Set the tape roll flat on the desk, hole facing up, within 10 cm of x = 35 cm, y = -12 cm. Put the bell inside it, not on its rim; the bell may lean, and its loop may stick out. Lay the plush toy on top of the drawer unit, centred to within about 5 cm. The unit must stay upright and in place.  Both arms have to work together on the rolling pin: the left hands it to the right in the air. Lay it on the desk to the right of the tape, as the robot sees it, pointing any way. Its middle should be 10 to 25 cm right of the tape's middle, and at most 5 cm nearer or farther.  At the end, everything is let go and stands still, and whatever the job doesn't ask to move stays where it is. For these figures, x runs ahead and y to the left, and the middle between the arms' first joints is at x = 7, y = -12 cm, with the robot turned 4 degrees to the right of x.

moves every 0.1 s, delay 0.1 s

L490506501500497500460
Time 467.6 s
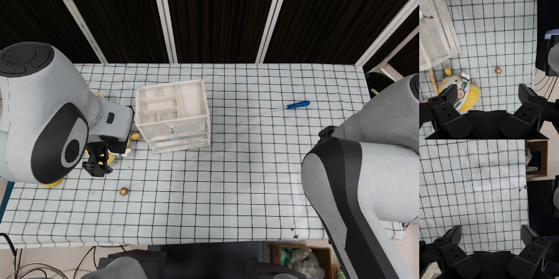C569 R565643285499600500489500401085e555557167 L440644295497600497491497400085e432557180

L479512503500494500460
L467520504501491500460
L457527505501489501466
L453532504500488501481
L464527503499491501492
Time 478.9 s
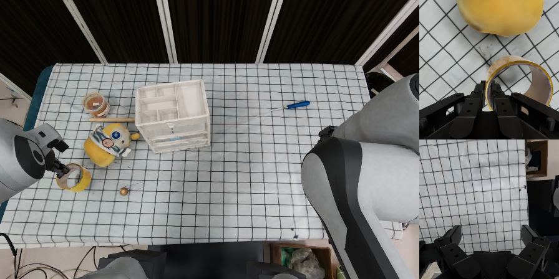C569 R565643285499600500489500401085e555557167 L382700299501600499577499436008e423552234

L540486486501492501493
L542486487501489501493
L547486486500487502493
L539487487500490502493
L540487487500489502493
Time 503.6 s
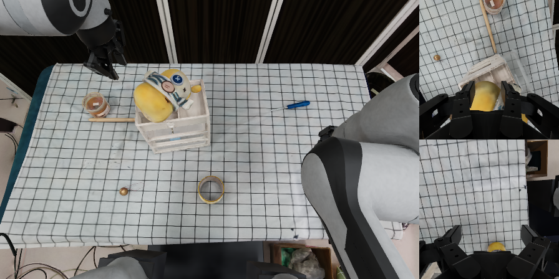C569 R565643285499600500489500401085e555557167 L441627345500600500529500596038e438550225

L479539514500499500500
L479541514500498500500
L477546514500498501500
L481539512
L481541512500497500500
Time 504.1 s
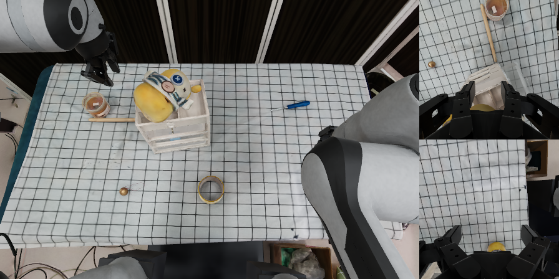C569 R565643285499600500489500401085e555557167 L434638347500600500525500597038e436550230

L481543513500496500500
L478547514501495501500
L482540512500496501500
L484543511500496500500
L485546511500496500500
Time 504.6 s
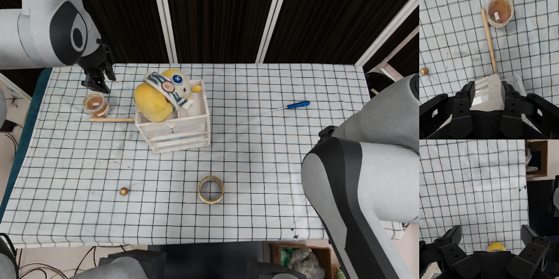C569 R565643285499600500489500401085e555557167 L427651350500600500520500598038e433552236

L484551511501496500500
L487543509500497501500
L490546508500496501500
L492548508500496501500
L493553508501495500500
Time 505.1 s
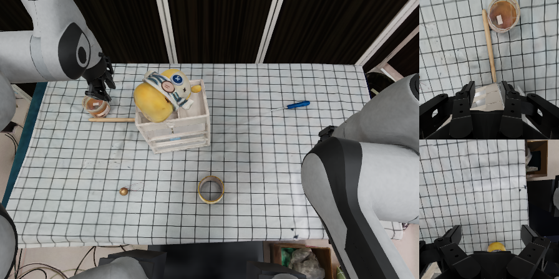C569 R565643285499600500489500401085e555557167 L422664352500600499515500599038e429554242

L495545507500496500500
L496548506500496500500
L498549506500496500500
L500554505501495501500
L501546504500497501500
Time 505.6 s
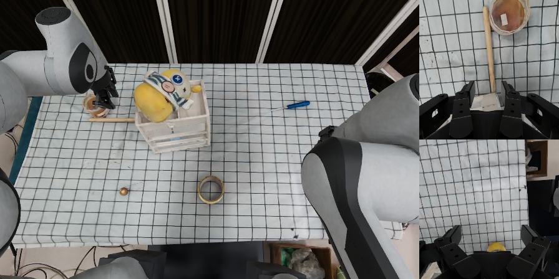C569 R565643285499600500489500401085e555557167 L420680353500600500508500600038e425558250

L502546504500497501500
L502544505500497500500
L501542505501497500500
L501539504501497500500
L501535503
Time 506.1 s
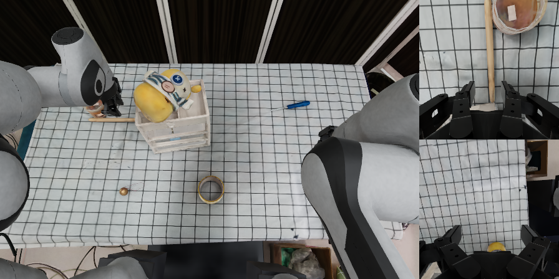C569 R565643285499600500489500401085e555557167 L420692353501600499504501600038e423561257

L501527503
L502523503501498501500
L502521503
L502520503
L501521503
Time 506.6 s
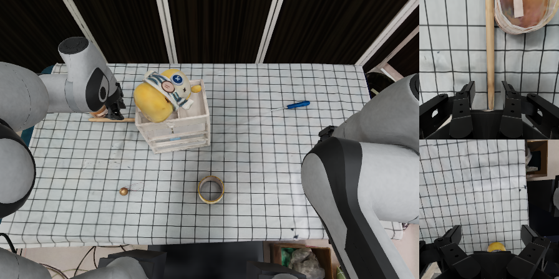C569 R565643285499600500489500401085e555557167 L420699353501600500501500600038e422564261

L501522502500499501500
L501522502
L501520503
L502517504
L501514504
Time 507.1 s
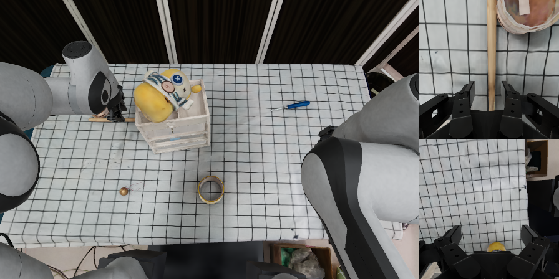C569 R565643285499600500489500401085e555557167 L420702352501600499501501600038e422565262

L501512504
L501511504
L501511504
L501511504
L501508503
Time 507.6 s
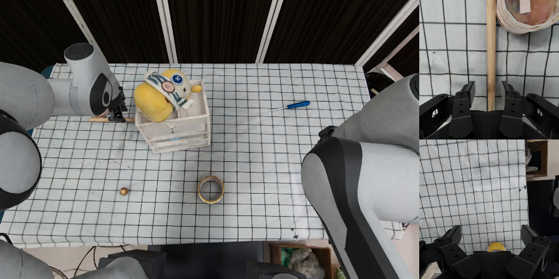C569 R565643285499600500489500401085e555557167 L420704353500600500501500600038e422566263

L500505503
L499501503
L499498503
L499497502
L500498500
